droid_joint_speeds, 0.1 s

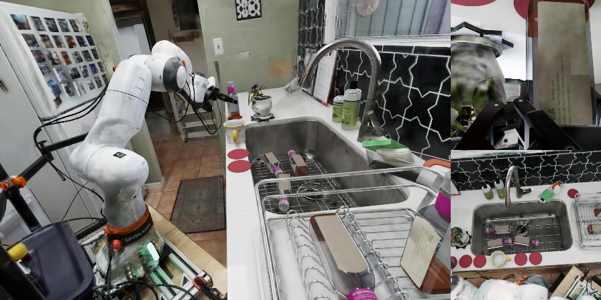R joints 14 39 19 -80 -85 132 100, 806 290 353, 80 -31 -51, 36 93 0, 60. Camera -119 -617 675, 60 67 -44, 70 -71 -13

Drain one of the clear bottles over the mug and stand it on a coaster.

[-0.01, -0.01, 0.00, -0.02, 0.00, 0.01, 0.00, 0.77]
